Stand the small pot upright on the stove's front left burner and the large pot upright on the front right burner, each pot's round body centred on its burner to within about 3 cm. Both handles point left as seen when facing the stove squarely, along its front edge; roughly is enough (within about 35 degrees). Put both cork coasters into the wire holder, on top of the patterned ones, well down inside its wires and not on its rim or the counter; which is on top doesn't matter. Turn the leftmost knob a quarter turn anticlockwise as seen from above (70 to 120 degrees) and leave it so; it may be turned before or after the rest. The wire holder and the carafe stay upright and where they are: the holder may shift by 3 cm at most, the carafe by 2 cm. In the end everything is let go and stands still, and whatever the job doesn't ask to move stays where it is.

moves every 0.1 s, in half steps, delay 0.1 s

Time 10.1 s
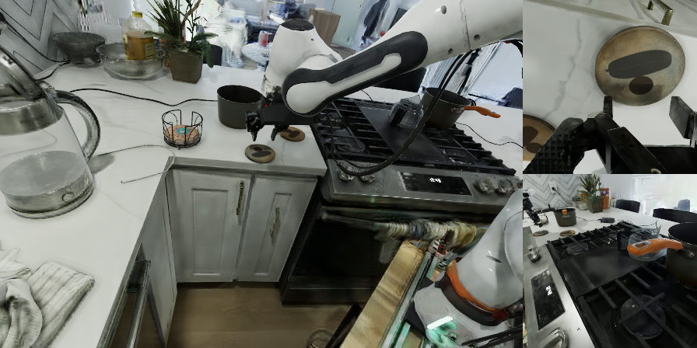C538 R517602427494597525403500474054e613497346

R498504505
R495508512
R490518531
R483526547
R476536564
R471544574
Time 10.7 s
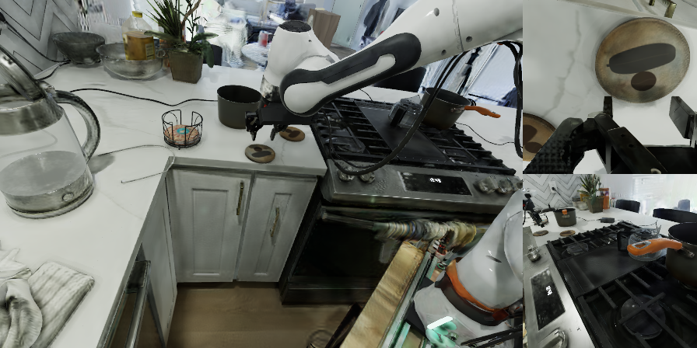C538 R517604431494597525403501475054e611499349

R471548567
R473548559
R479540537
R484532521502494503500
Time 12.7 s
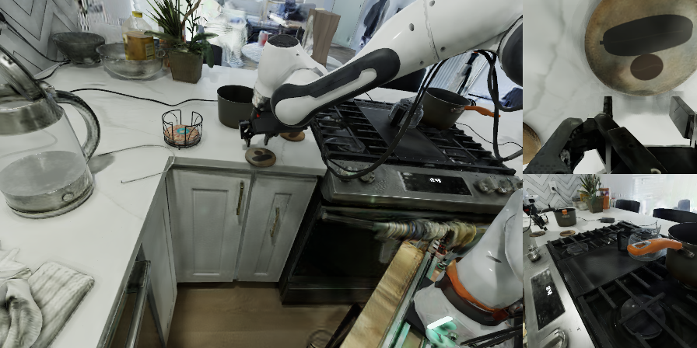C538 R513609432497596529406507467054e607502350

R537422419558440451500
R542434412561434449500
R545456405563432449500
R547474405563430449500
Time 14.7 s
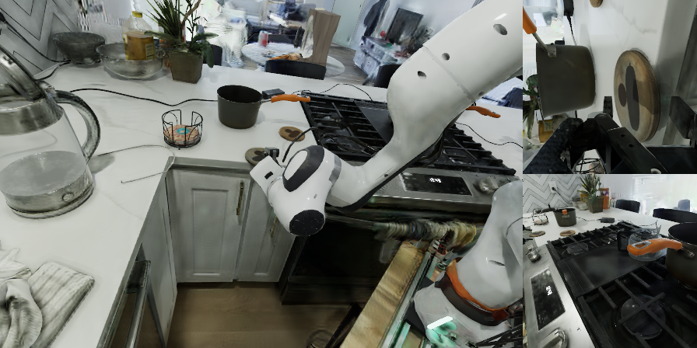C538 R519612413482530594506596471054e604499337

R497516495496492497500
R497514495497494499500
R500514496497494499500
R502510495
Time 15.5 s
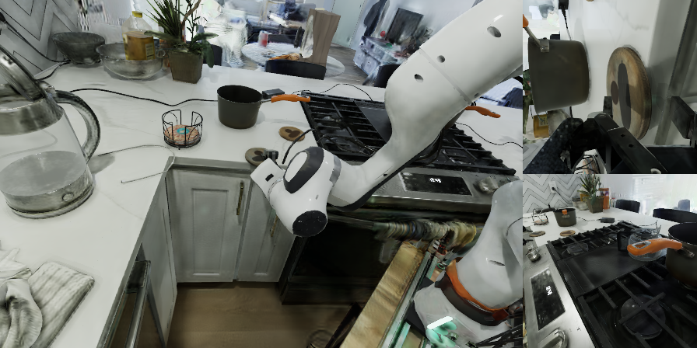C538 R519615412479531593508595470054e603499337

R502496499
R503496501
R503496501
R503496501
R502496499
R502496499
R502496499
R500494500500500500488
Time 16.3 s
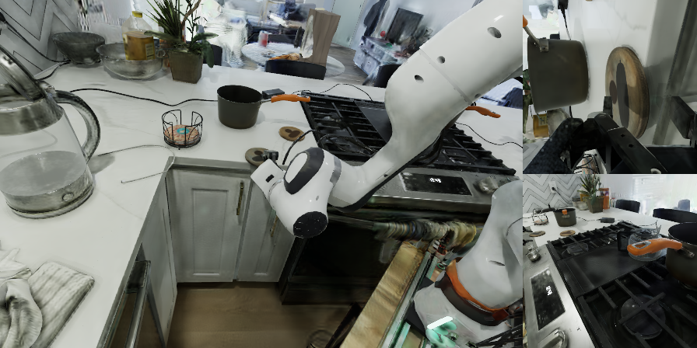C538 R519615412479531593508595470054e603499337

R500494500500500500488
R501494502500500500491
R501496502
R499496503
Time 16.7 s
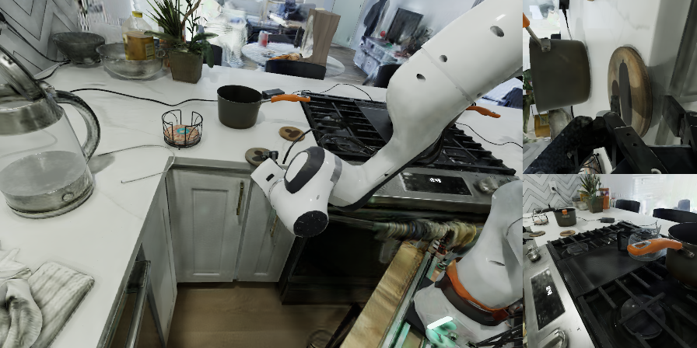C538 R519614412479531593507595470042e604499337

R500498504
R500498504499500498460
R499498503499500498460
R499496503499500498461
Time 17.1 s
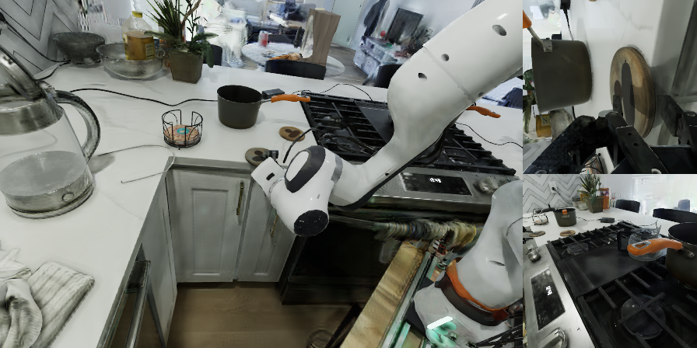C538 R519613412479530593507595470034e604499337

R499494503499500498471
R499490507501502497480
R500490509501502497485
R503488510501502497486
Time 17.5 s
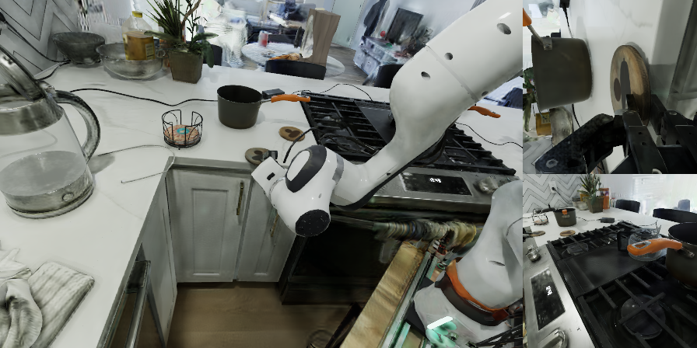C538 R519613411478531593506595470013e605498336

R503486510500502496487
R499470510
R496456509497502495489
R476428514491500492490
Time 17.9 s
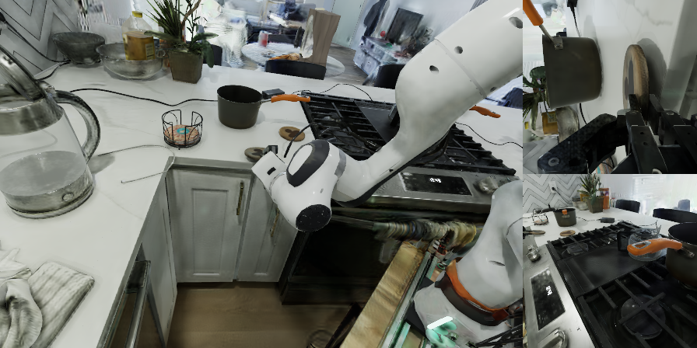C538 R518608413477529593506596471009e608497336

R458404519486498492491
R425380531481494490491
R403368539476492490491
R380374544474490490491
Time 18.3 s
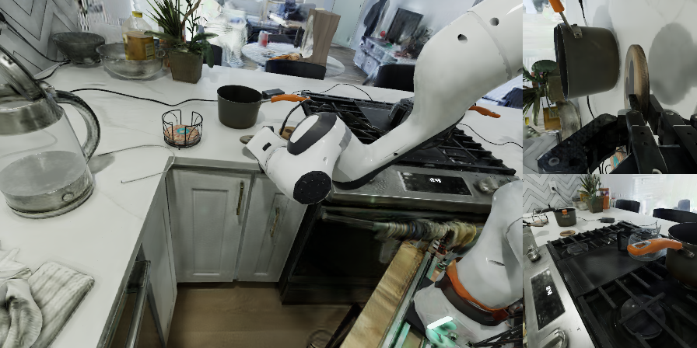C538 R511594414477536590509593466009e614494334

R365384546473488488491
R347410547473486488491
R332432549473486488491
R315472551473486488491
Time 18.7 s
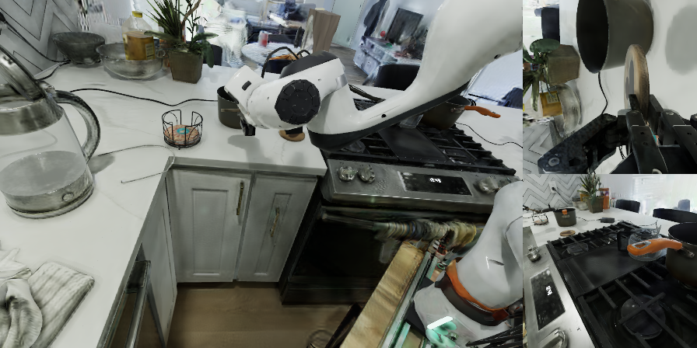C538 R495573419473548584514588454009e615494336

R302506552473486488491
R307544549475488489491
R319568545478488489491
R356574538484492493491
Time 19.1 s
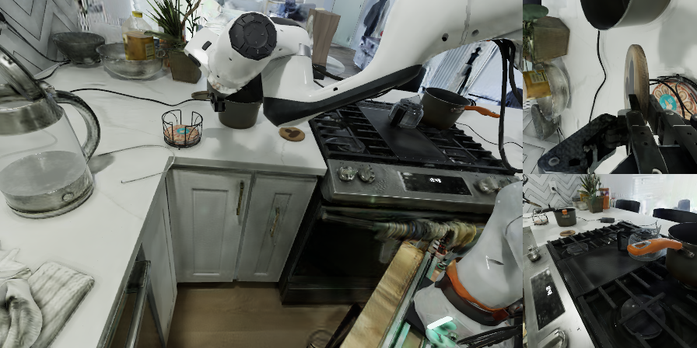C538 R473568424471559575522581445009e602502342

R391568531488496495491
R430548523493498495491
R457530517494500497491
R476518514495502496491
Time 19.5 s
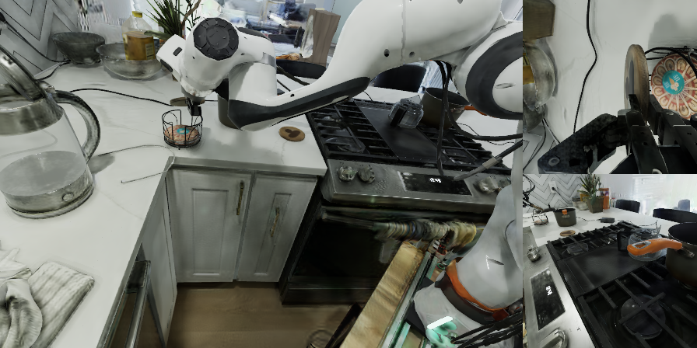C538 R459576426469562572525578443009e590511347

R485514511495502496491
R491518508495502496491
R492522507494502497491
R492522507495502496491
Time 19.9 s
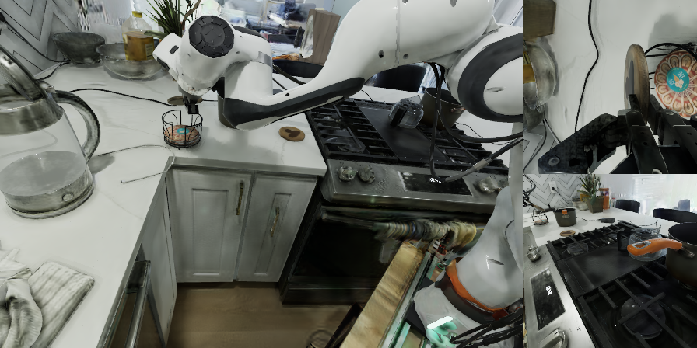C538 R458576427470563572525578442009e589513348

R492516507
R493508504
R496500500
R499496498
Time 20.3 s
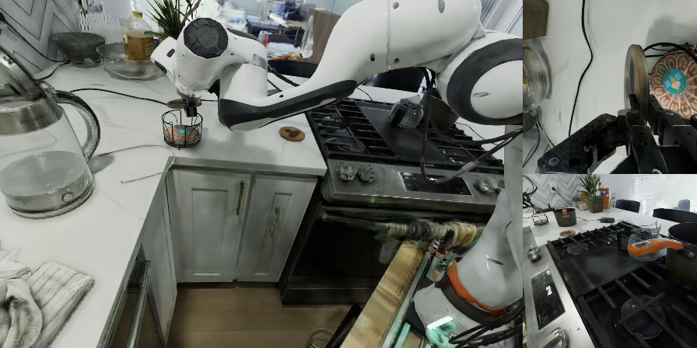C538 R456579428471565571526576441009e587515349

R503494498
R503496498
R505498497
R505500497
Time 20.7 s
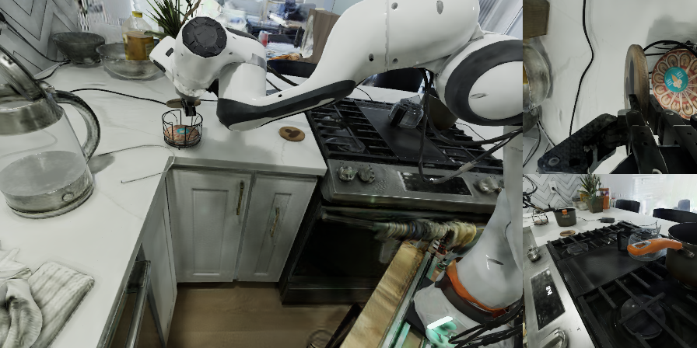C538 R456578428471564571526576441009e587516349

R505500497
R505500497
R505500497
R505500497
R503502498
R501504497
R495516496
R491524496
R487540498
R484552500
R484560504
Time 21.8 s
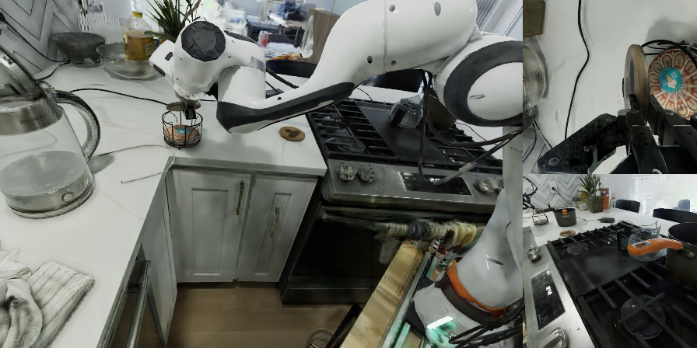C538 R456581427472565570527576440009e586516349

R484562509
R484552512503500505491
R482542513504498507491
R482528513504498507491
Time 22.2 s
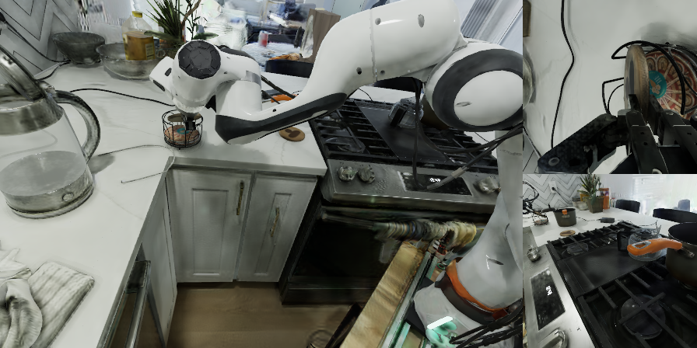C538 R456591427474567570528574439009e584519350

R481516511504498507491
R482508508504498507519
R482502508505498509519
R482500508505498509518
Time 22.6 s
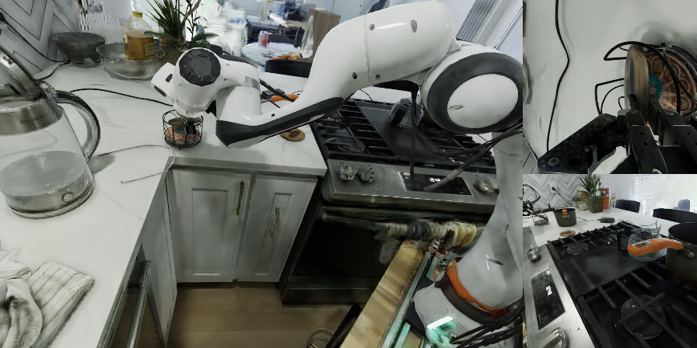C538 R456593428474567570528574439014e583520350

R482502508504498507509
R482502505504498507500
R484504504503498505500
R489502504
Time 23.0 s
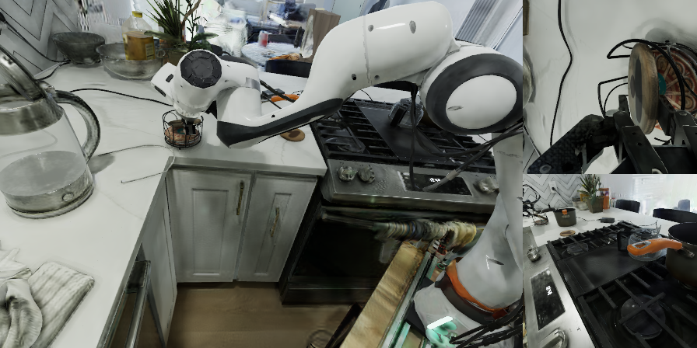C538 R455592428472565570526576440028e583520350

R490500503
R495498503
R497498502
hold
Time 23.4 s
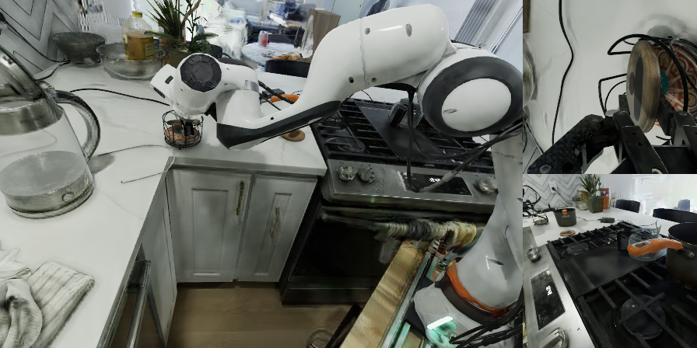C538 R454593429471564571526576441028e582521351

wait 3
R503498496
R503494494
R507482484
R512470477
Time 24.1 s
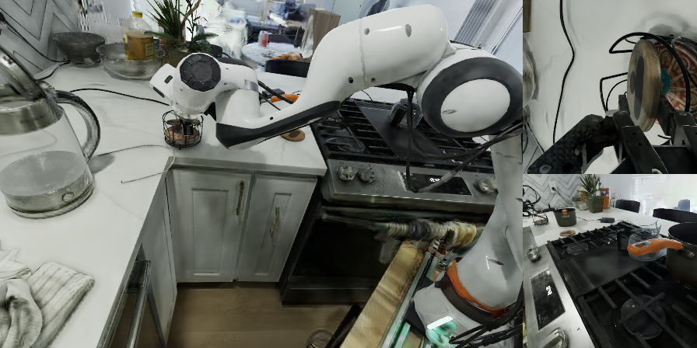C538 R453592428470564571526577441028e582521350

R526444481497502502500
R543420487493502504500
R578402511480504514540
R611396529468504520540
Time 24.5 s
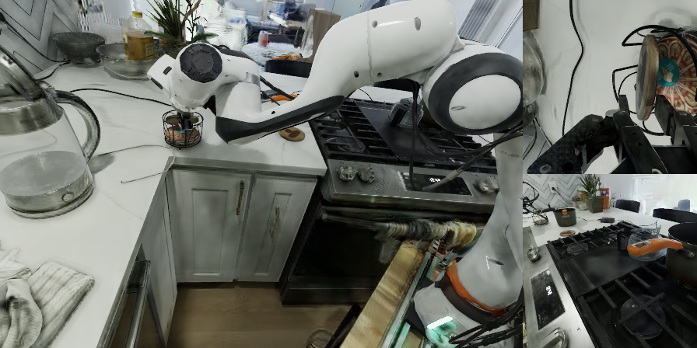C538 R453585428468563570522577441029e585518350

R644406552454504528536
R669418563446504535528
R677440561445502538519
R674456551447502537510
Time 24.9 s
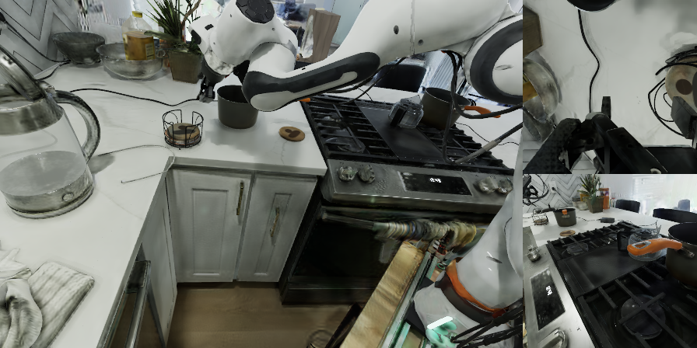C538 R469570440459571557507565424061e599508353

R660476539452502534500
R645486529458500531500
R635496527459500530500
R631502529460500532500
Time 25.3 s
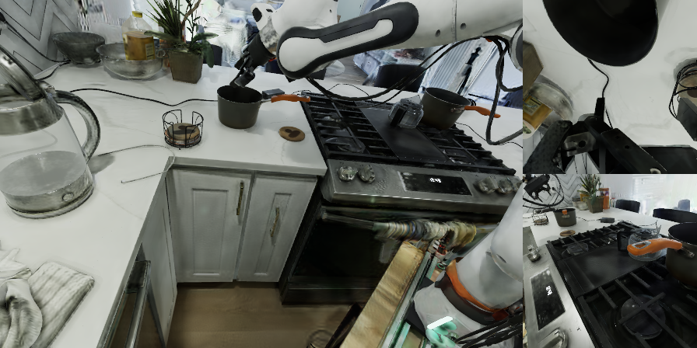C538 R491564454445574540492543410067e614500356

R638512541457500533500
R642522548453500535500
R633532549457498533500
R618538546461496533500
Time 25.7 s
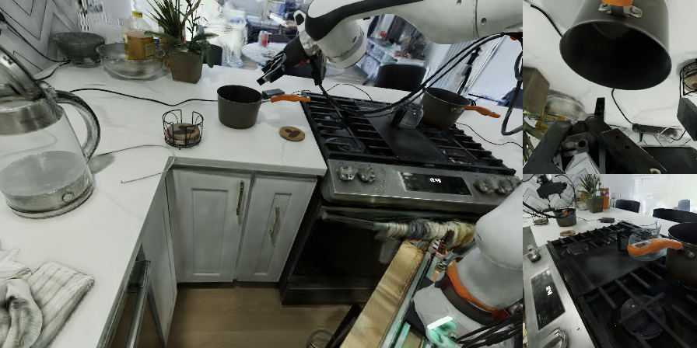C538 R512566466433569526482518403067e624498358

R575534527473494525500
R539530512483494519500
R502514495491492512500
R483500482496492509500
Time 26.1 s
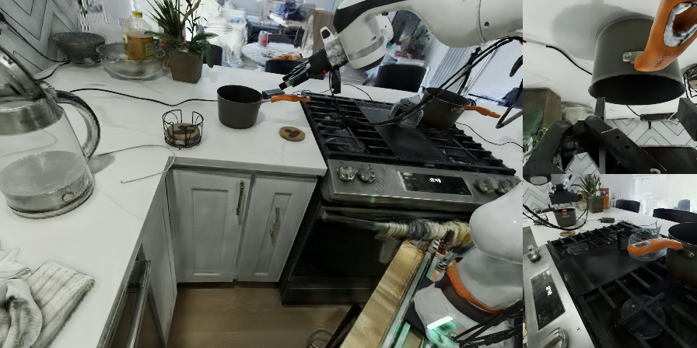C538 R529573474426565518478502402067e629499362

R478490478497492506500
R481488479498492505500
R486488480498492505500
R489492481498492505500
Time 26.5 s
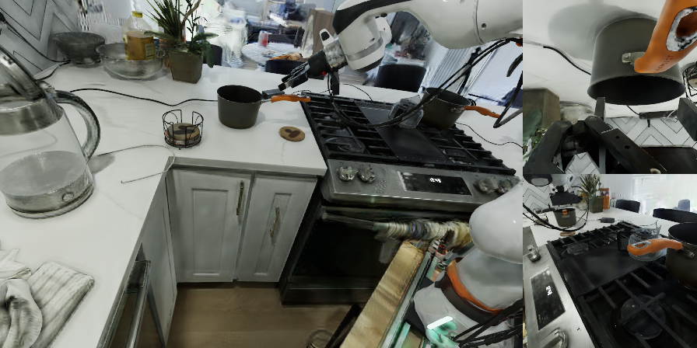C538 R527573474425564517479501402067e629500363

R491494484500494504500
R497496490
R501498493
R502500495
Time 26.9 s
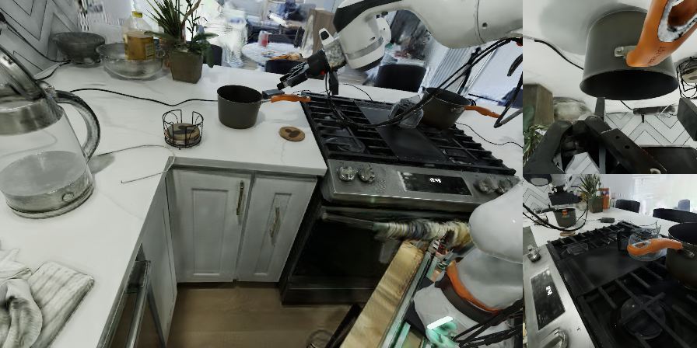C538 R526572472423562514482500402067e630500363

R503502496
R503502496
R503502496
R503502496
R503502496
R503502498
R503500498
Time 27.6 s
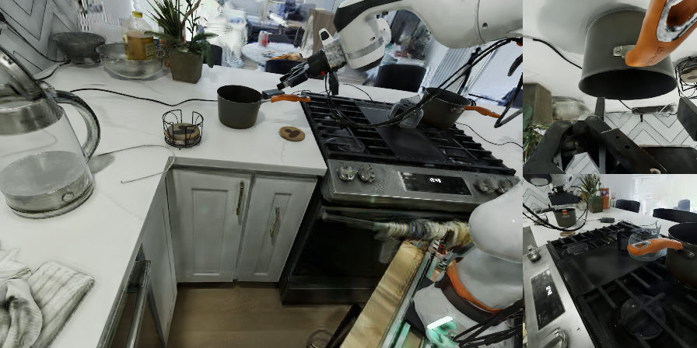C538 R526572472423562514482500402067e630500363

hold
hold
hold
hold
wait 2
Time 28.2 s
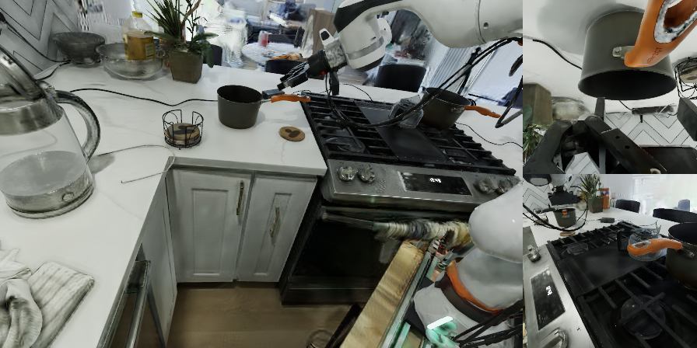C538 R526572472423562514482500402067e630499363

hold
hold
hold
R498506501500500500485
R495512503500500500485
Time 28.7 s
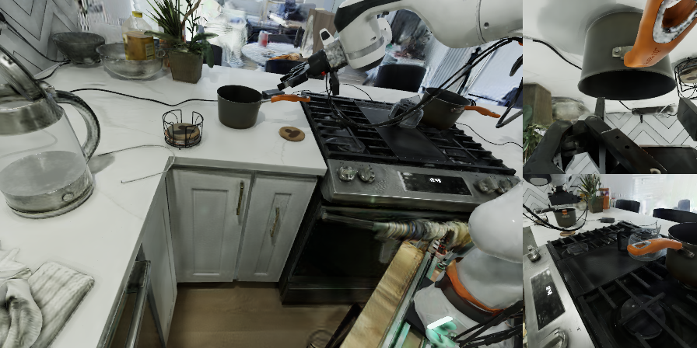C538 R526572472423562514482500402065e630499363

R489528504500500500489
R482540505
R475554509
R470564512
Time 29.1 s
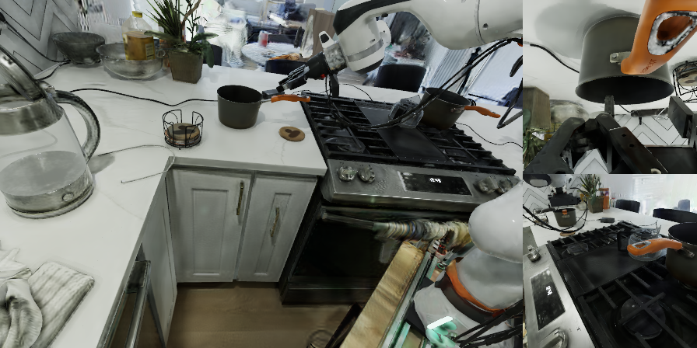C538 R526575471423563514483500402052e630500363

R471564514
R474560515
R478552515
R481544515
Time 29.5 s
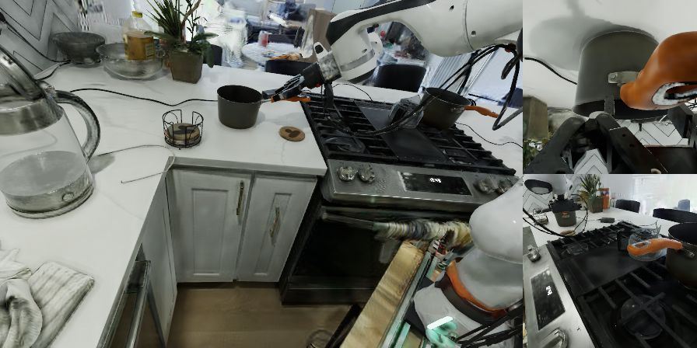C538 R524583471423563513483500402052e629502367

R483534514
R484526512
R484516512
R484512512
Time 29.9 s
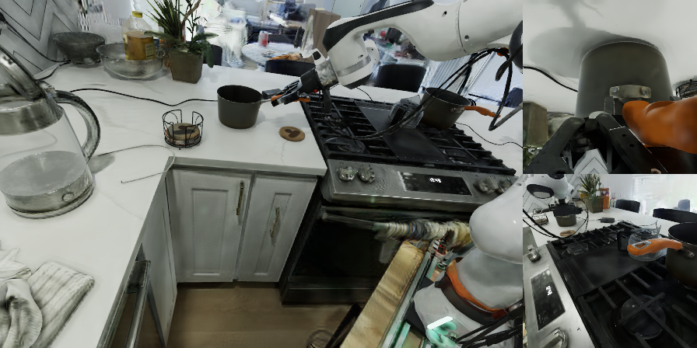C538 R524587471423563513483500402052e629503369

R485508511503500501460
R485508511503500501460
R485508511501500502460
R485508511501500502461
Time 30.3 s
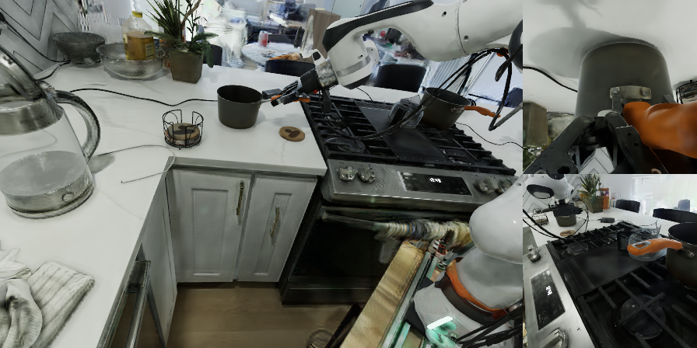C538 R524587471423563513483500402035e628503369

R484508509501500502469
R486508508501500502471
R489504509501500502471
R495500507501500502471
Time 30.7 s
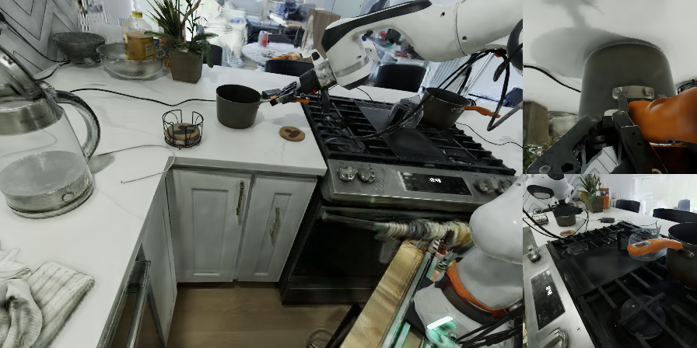C538 R523588472423562514482500402029e628504369

R500488509
R507476508
R513454511501500502490
R520430514
R525408516
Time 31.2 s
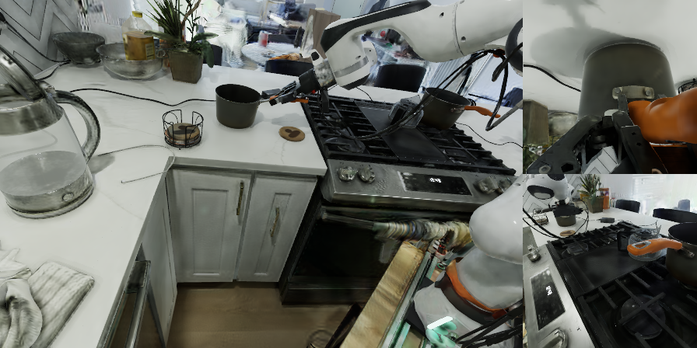C538 R523587472423562514482500402029e628504370

R527392512
R525396504
R521410497
R517432493
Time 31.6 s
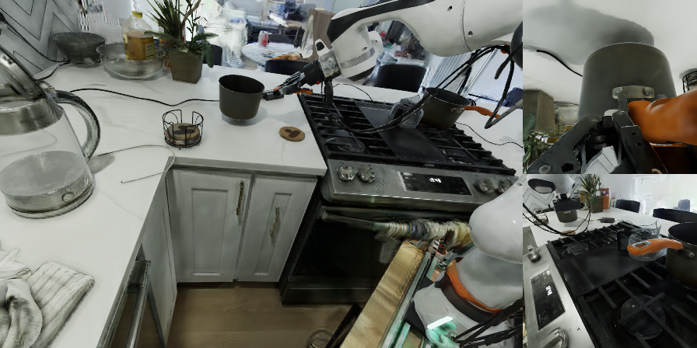C538 R525579475422561515482502402029e629503368

R513450490
R513460490
R514462492
R512462493
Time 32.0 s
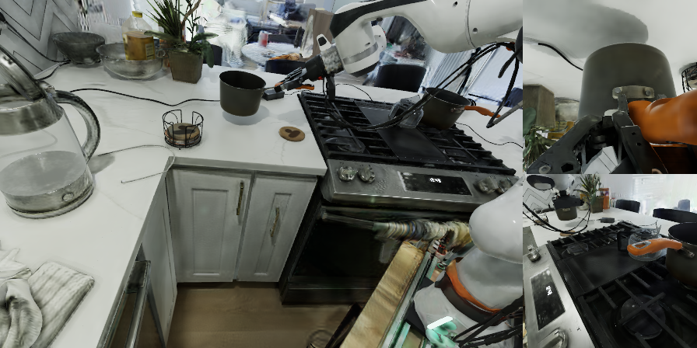C538 R525576475422561515482502402029e629502367

R510464494
R507472496
R504484495
hold
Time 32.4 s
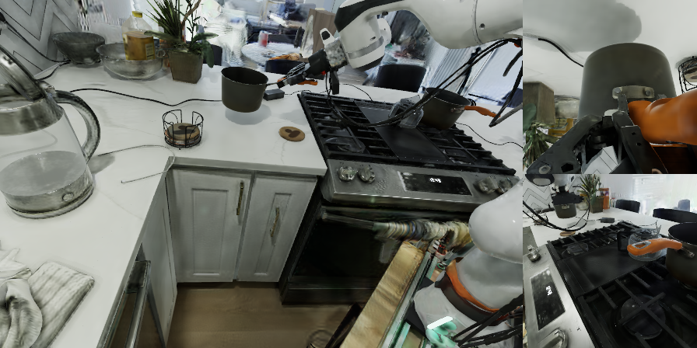C538 R527571474422561514482501402029e630500365

R500506500
R500510500
R500510500
R498508501
